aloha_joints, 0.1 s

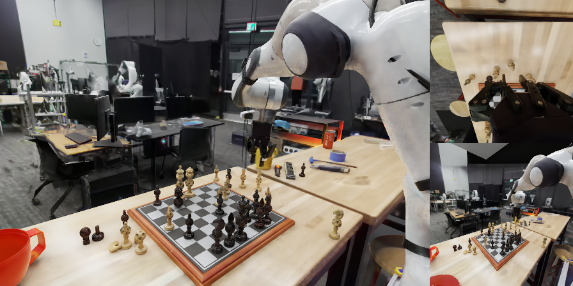R joints 29 29 -61 -107 32 117 -135, 564 -248 122, 1 5 -100, -100 1 -1, 39. Camera 28 472 418, 72 -65 -25, -66 -75 5
[0.504, 0.505, -1.065, -1.863, 0.563, 2.050, -2.349, 0.46]

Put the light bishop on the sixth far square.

[0.491, 0.541, -1.048, -1.893, 0.560, 2.108, -2.370, 0.45]
